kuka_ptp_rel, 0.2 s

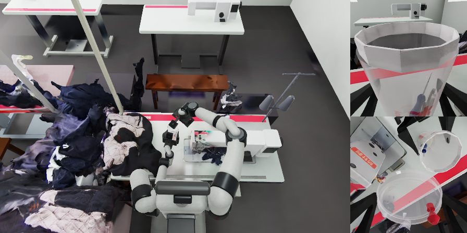R joints -82 20 -82 -76 -4 -1 -71, 491 -9 272, 3 -2 -100, 65 76 0, 84. L joints 30 1 -12 -107 -13 -5 -7, 499 57 118, 97 -24 -8, -24 -97 -1, 72. Camera -129 19 1349, 52 2 -85, 3 -100 0

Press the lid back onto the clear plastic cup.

R: PTP_REL {A1 2.50, A2 -3.89, A3 3.21, A4 3.13, A5 -1.69, A6 0.05, A7 -2.14}
R: GRIP(80.8)
L: GRIP(68.1)
